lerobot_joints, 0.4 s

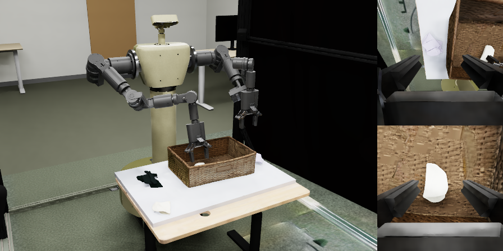R joints -36 112 30 -53 23 91 59, 431 15 55, 26 1 -96, 1 -100 0, 76. L joints -140 -92 126 -92 -33 130 -49, 471 289 210, 1 0 -100, 0 -100 0, 75. Camera 1909 -836 874, -83 44 -34, 47 88 0
{"right_j1.pos": -36.0, "right_j2.pos": 111.8, "right_j3.pos": 30.1, "right_j4.pos": -53.3, "right_j5.pos": 23.5, "right_j6.pos": 90.8, "right_j7.pos": 59.3, "right_grip.pos": 97, "left_j1.pos": -139.7, "left_j2.pos": -91.9, "left_j3.pos": 125.7, "left_j4.pos": -91.5, "left_j5.pos": -33.4, "left_j6.pos": 130.3, "left_j7.pos": -49.4, "left_grip.pos": 97}

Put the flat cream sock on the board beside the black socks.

{"right_j1.pos": -38.2, "right_j2.pos": 112.2, "right_j3.pos": 27.3, "right_j4.pos": -53.9, "right_j5.pos": 20.5, "right_j6.pos": 87.6, "right_j7.pos": 62.7, "right_grip.pos": 100, "left_j1.pos": -139.7, "left_j2.pos": -91.9, "left_j3.pos": 125.7, "left_j4.pos": -91.5, "left_j5.pos": -33.4, "left_j6.pos": 130.3, "left_j7.pos": -49.4, "left_grip.pos": 100}
